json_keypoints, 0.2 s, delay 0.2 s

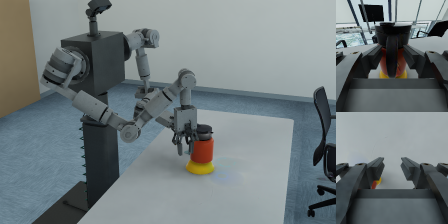R 480 -204 231, 1 5 -100, -78 -63 -3, 39. L 415 109 185, 93 -27 -25, -28 -96 0, 45. Camera 928 -1684 976, -32 88 -34, 94 34 0
{"right": {"points": [479.7, -209.6, 350.7, 503.3, -185.6, 231.8, 457.7, -222.6, 229.8]}, "left": {"points": [303.2, 141.7, 214.6, 405.4, 77.6, 184.6, 423.9, 140.3, 184.6]}}

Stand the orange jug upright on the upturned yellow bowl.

{"right": {"points": [481.6, -211.9, 351.4, 505.9, -187.6, 232.5, 459.0, -225.6, 230.5]}, "left": {"points": [292.4, 144.2, 217.3, 394.5, 79.4, 187.3, 413.3, 143.0, 187.3]}}
